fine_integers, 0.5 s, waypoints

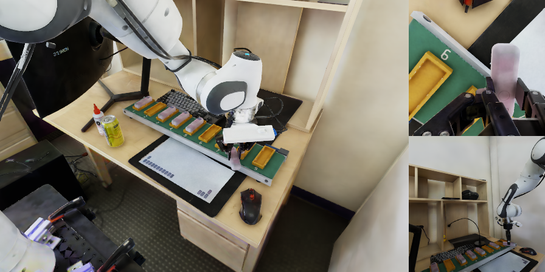R 591 -224 85, 0 2 -100, -65 76 1, 30. Camera 86 -468 632, 62 45 -64, 58 -81 -1
59079,-22436,8460,-10856,29389,216,2953

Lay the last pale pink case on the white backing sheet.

52437,-18836,5295,-16154,26943,-2,9
